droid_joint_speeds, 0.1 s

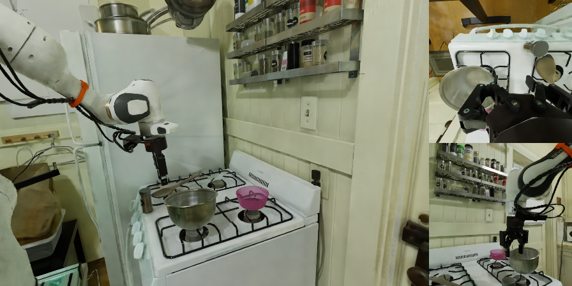R joints 10 -17 22 -142 4 129 29, 390 231 173, 7 -2 -100, 4 100 -2, 68. Camera 273 -532 468, 38 90 -22, 91 -40 -6

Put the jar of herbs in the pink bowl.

[0.05, 0.08, 0.04, 0.07, 0.05, 0.00, 0.05, 0.22]
